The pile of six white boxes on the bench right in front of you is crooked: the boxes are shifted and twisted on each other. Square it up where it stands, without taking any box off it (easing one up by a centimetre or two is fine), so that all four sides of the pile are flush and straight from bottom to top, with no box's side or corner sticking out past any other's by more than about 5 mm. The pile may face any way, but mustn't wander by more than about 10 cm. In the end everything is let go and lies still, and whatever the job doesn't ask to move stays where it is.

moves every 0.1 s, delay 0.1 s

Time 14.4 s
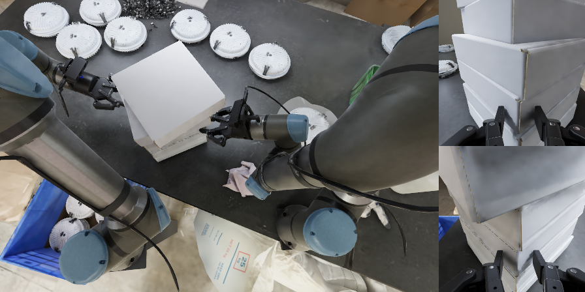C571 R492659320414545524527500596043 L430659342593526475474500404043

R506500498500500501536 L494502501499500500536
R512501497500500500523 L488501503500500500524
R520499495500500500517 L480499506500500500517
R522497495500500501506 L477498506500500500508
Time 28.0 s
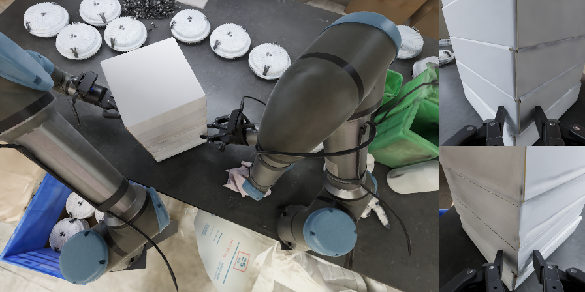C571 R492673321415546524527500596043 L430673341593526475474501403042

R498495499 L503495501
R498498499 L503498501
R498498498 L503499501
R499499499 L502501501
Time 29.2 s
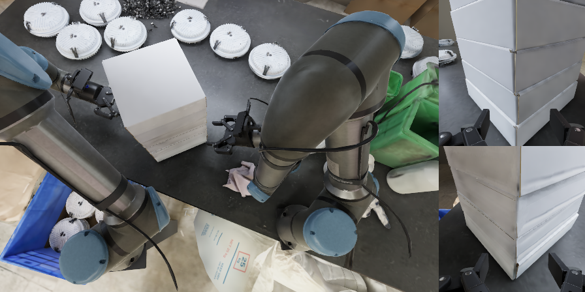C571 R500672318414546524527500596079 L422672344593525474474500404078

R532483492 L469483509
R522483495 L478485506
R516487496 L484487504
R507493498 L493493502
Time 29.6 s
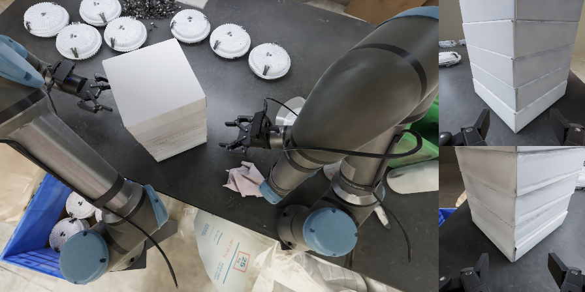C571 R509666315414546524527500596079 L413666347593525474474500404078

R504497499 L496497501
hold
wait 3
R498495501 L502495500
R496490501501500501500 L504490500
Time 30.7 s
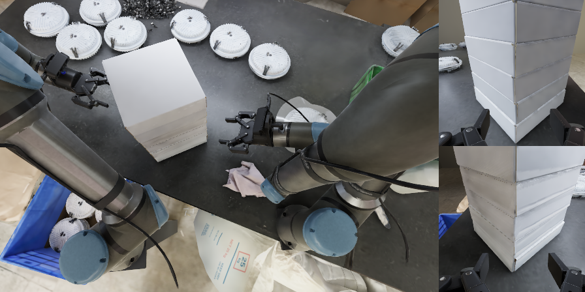C571 R506656316412541524527500596079 L416656346593525474474500404078

R483455504503500510500 L518453496
R484457505502500510500 L517454497
R486463504502500509500 L514462498
R488470503502500507500 L512468498
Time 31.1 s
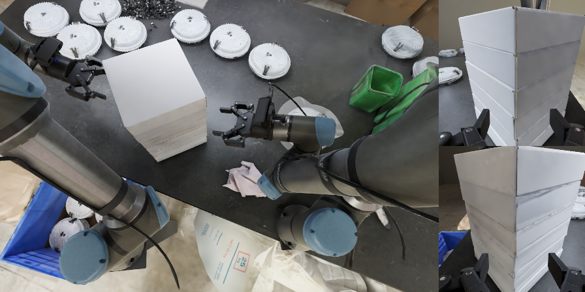C571 R501641318408529526527500596079 L421640345593525474474500404078

R492480501502500505500 L508479499
R494486501501499503500 L506485499
R498494501 L503493500
R499497501 L502496500
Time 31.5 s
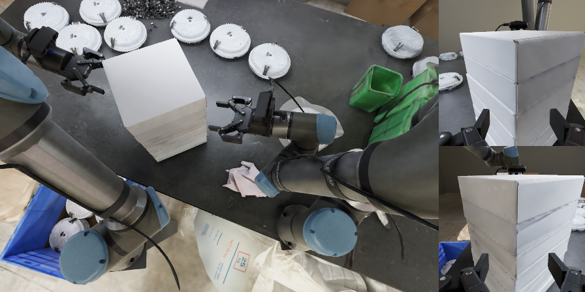C571 R498635318407525525526500596079 L424635344593525474474500404078

hold
hold
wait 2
R491500502500501501479 L510499498500500500479
R481500505500501501479 L520499496500500500479
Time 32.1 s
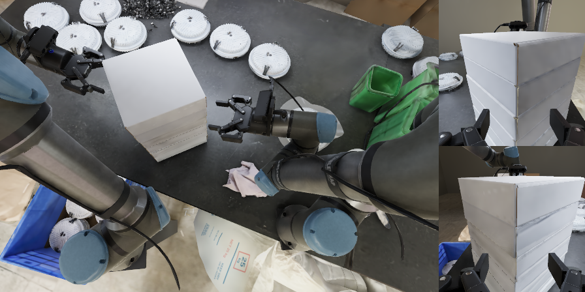C571 R497635319407524526527500596071 L425634344593525474474500404071

R479500505500500500464 L521500495500500500464
R485500504500499500480 L515500496500500501478
R493500501500500500485 L507499498500500501484
R495499500 L505499498
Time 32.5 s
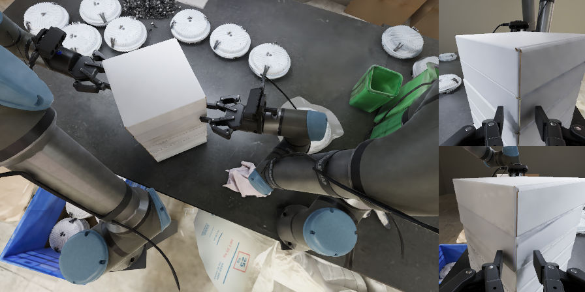C571 R492635320406524526527500596043 L430634343593526474474500404042

R497498500 L503498499
R498497500 L503497499
R498495500 L502495499
R498493500 L502494499
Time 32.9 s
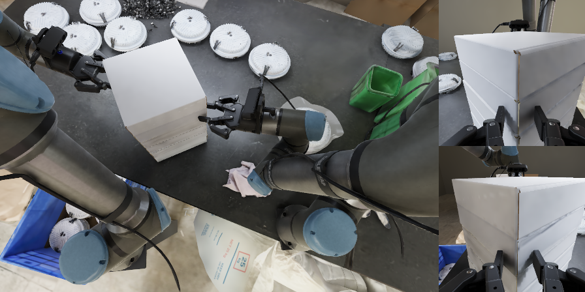C571 R492634320407524526527500596043 L431634343593526475474500403042

R497494500 L502495499
R497496500 L501497499
R497498500 L501498499
R497499500 L501499499
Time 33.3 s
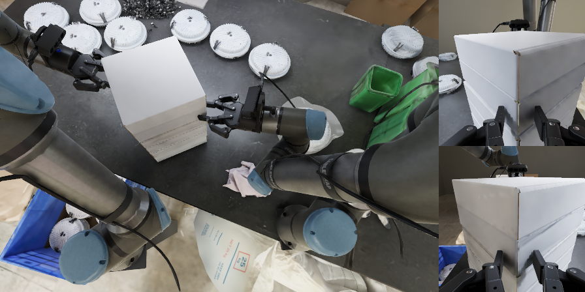C571 R491633320407524526527500596043 L430632343593527475474500403042

R498501499 L500501498
R499503499 L500503498
R500503499500499500518 L500503499500500499518
R500503499500499500518 L500504499500500499518
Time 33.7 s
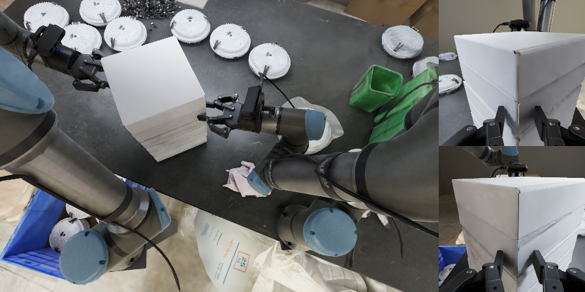C571 R491634320406524526527500596049 L430633343593526475474500404048

R508501497500500500536 L492502502500500499536
R515501496500500500524 L484502504500500500525
R528496492500500500518 L472497507500500500518
R533492491500500500506 L466493508500500500509
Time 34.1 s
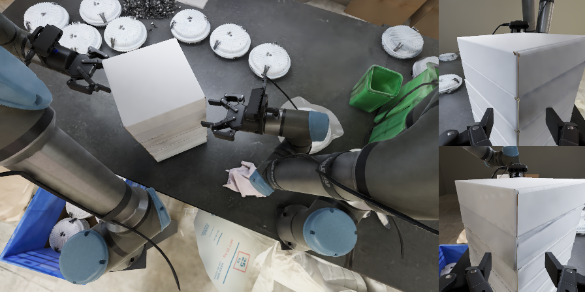C571 R496634319406524526526500596079 L426633344593526475474500404079

R535486490 L464487509
R531483491 L468484509
R523484493 L477485506
R516487495 L484488504
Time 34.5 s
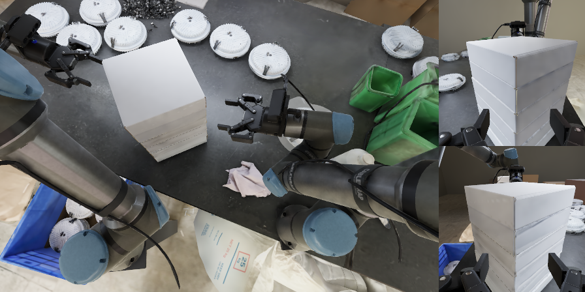C571 R507628316407524526527500596079 L414628347593526475474500404079

R507494498 L492494501
R503497499 L496498501
hold
hold
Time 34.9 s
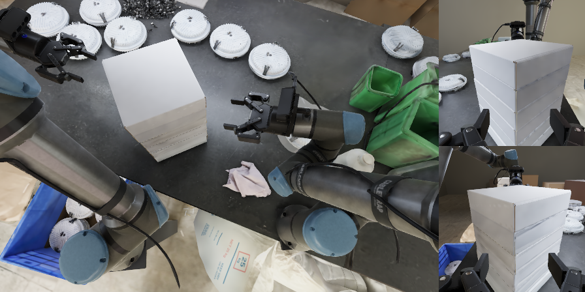C571 R509627315407524526527500596079 L413626348593526475474500404079

hold
hold
hold
hold
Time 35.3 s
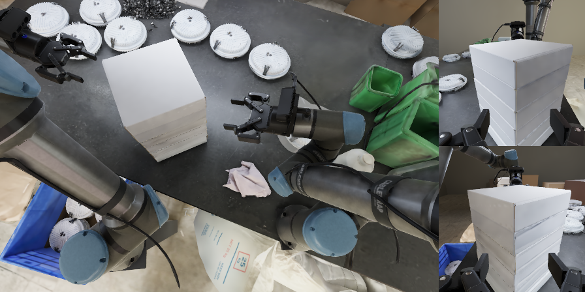C571 R509627315407524526527500596079 L412626348593526475474500404079

hold
hold
hold
hold
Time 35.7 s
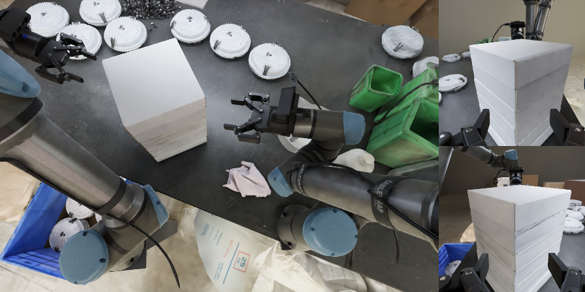C571 R509627315407524526527500596079 L412626348593526475474500404079

hold
hold
hold
hold
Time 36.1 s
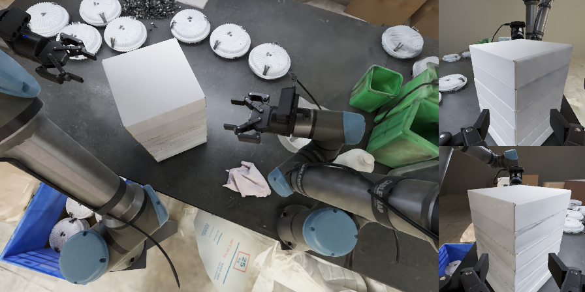C571 R509627315407524526527500596079 L412626348593526475474500404079

done
